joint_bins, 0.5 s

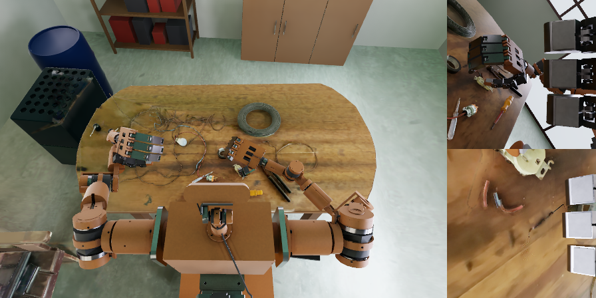R joints 134 -65 -142 -79 -38 -22 70, 489 -71 32, 9 -5 -99, -98 -16 -8, 58, tips -132 -50 134, -160 -116 132, -135 -143 130, -112 -169 117. L joints -135 -69 -83 31 -149 -142 -75, 387 312 275, 15 -63 -77, 25 -73 64, 35, tips -135 63 125, -133 105 123, -108 131 123, -81 152 113. Camera -196 -31 1283, 53 3 -85, 1 -100 -3

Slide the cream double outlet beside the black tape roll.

125 119 116 112 117 194 131 126 128 128 128 128 128 128 128 128 128 128 128 128 128 128 128 128 128 128 128 71 128 128 128 128 128 128 128 128 128 128 128 128
